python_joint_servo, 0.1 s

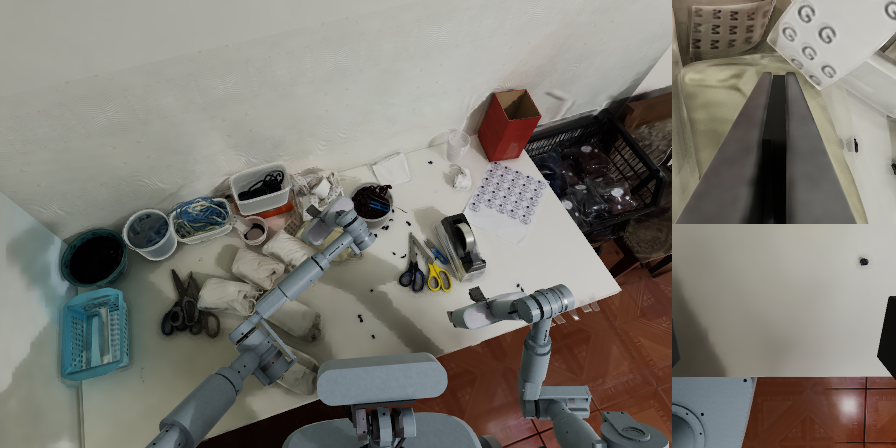R joints 151 -79 -91 -123 21 136 0, 384 -299 148, 30 8 -95, 24 -97 0, 88. L joints -166 -115 139 -47 10 91 -96, 706 85 102, 45 27 -85, 68 -72 13, 0. Camera 61 53 1254, 48 -2 -88, -8 -100 -2
right.servo_j([2.628, -1.386, -1.582, -2.151, 0.374, 2.371, 0.006])
right.gripper.move(0.088)
left.servo_j([-2.890, -2.002, 2.426, -0.828, 0.181, 1.586, -1.672])
left.gripper.move(0.000)

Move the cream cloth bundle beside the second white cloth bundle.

right.servo_j([2.627, -1.392, -1.586, -2.154, 0.371, 2.370, 0.011])
left.servo_j([-2.890, -2.011, 2.405, -0.813, 0.192, 1.581, -1.662])
